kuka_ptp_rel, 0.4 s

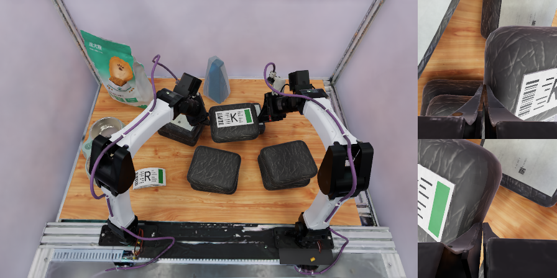R joints 6 101 86 -43 -36 -2, 393 -163 170, 35 64 -69, 42 -76 -49, 0. L joints -30 107 96 -44 6 -48, 381 32 169, 43 -38 -82, 16 -86 48, 0. Camera -156 6 947, 51 2 -86, 2 -100 -1

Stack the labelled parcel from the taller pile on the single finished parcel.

R: PTP_REL {A1 -3.10, A2 11.05, A3 12.06, A4 -5.42, A5 -2.36, A6 -5.42}
L: PTP_REL {A1 0.12, A2 9.45, A3 10.20, A4 -0.51, A5 -0.70, A6 -0.94}
